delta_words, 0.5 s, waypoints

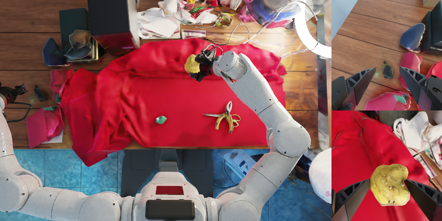R 129 1000 240, -46 86 22, 45 1 90, 77. L -684 955 130, -13 90 41, 95 0 30, 70. Camera 1123, -1 100 3, 100 1 0

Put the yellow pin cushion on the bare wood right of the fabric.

R right 222 down 6 away 12 tipaway 1 cw 32 tipright 1 close 40 L open 1
